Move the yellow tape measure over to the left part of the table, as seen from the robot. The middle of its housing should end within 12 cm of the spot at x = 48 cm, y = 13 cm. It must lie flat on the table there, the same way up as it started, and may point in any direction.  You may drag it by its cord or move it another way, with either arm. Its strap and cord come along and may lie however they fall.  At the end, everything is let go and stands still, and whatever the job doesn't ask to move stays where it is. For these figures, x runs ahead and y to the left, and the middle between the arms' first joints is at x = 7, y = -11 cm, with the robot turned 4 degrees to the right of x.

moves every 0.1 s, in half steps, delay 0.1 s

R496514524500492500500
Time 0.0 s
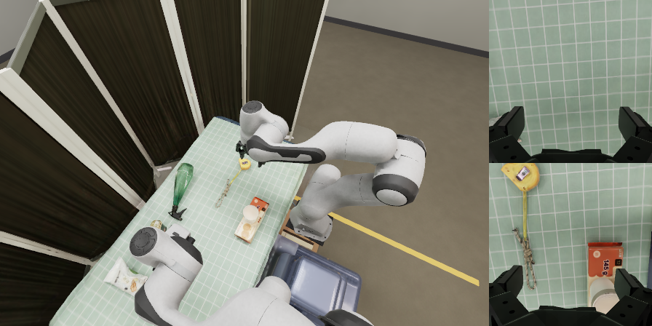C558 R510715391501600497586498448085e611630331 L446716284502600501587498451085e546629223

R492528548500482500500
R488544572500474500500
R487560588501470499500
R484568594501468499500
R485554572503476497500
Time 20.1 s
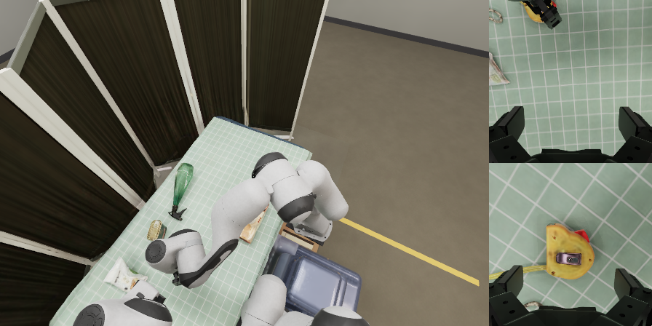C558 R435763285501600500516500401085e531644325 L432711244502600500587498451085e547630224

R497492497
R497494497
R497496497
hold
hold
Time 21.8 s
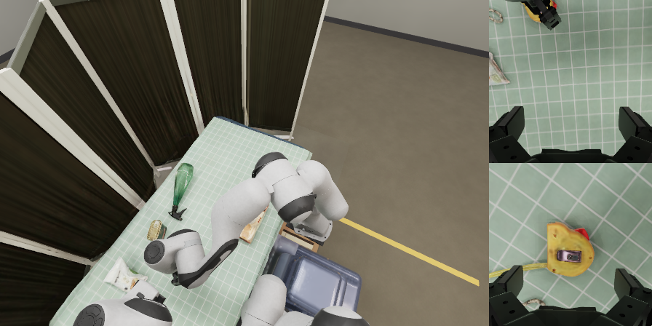C558 R434762285500600500515500401085e531643325 L431711244502600500587498451085e547630224

done
